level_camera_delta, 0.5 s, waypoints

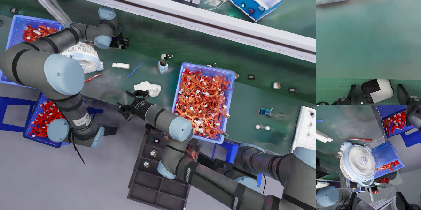R -151 670 132, -76 49 44, -58 -20 -79, 60. L -251 988 559, 0 100 0, -96 0 26, 62. Camera 1008, 0 99 15, 100 0 0

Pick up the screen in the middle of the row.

R500500500500500500499 L499510501500500500501
